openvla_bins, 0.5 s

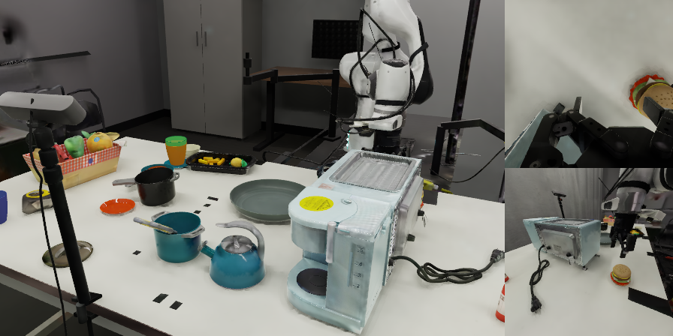R 382 41 1237, 0 95 30, 98 -6 20, 88. Camera 555, 0 -93 -36

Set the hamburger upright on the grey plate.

146 119 122 132 126 128 255
